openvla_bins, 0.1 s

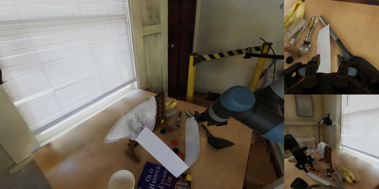R 296 133 658, 6 43 90, 96 23 -18, 38. Camera 581, -10 -87 -48

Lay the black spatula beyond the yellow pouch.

132 126 134 129 115 105 113
